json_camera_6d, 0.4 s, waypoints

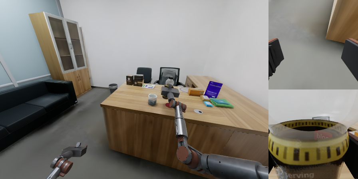R 336 -24 898, 22 -44 87, 97 16 -17, 68. L -466 512 806, -3 30 95, 100 3 2, 72. Base. Camera 550, 0 -91 -41
{"right": {"position": [0.336, -0.024, 0.898], "rotation": [0.065, -0.881, -0.469, 0.972, 0.162, -0.169], "gripper": 0.068}, "left": {"position": [-0.466, 0.512, 0.806], "rotation": [0.024, -0.953, 0.300, 0.999, 0.031, 0.017], "gripper": 0.072}, "base": [0.000, 0.000, 0.000]}

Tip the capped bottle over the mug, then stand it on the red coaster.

{"right": {"position": [0.376, 0.034, 0.905], "rotation": [0.005, -0.913, -0.409, 0.944, 0.139, -0.299], "gripper": 0.057}, "left": {"position": [-0.466, 0.512, 0.806], "rotation": [0.025, -0.954, 0.300, 0.999, 0.031, 0.018], "gripper": 0.072}, "base": [0.000, 0.000, 0.000]}
